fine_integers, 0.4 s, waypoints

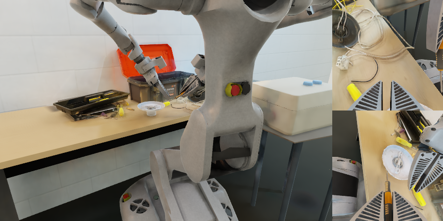R 434 -77 125, 41 52 -75, 88 -3 47, 14. L 542 -36 87, -4 -58 -81, -96 25 -13, 16. Camera -496 372 406, 88 -34 -34, -36 -93 0
43425,-7660,12541,-19382,-21593,-10932,1382,54154,-3608,8712,15909,-21379,6458,1555

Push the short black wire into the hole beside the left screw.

43367,-7706,12436,-19383,-21585,-10950,0,54963,-5640,8017,16735,-20130,6603,1658
